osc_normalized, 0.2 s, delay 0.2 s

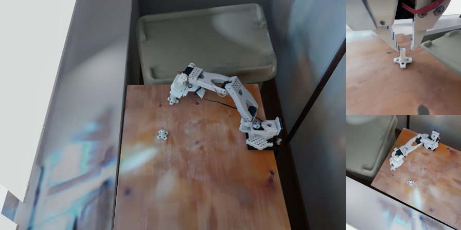R 274 -161 42, 31 -18 -94, -38 -93 5, 23. Camera 267 555 915, 1 -58 -82, -100 -2 0

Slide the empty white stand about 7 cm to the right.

[0.002, 0.009, -0.004, 0.002, 0.004, 0.000, 1.00]
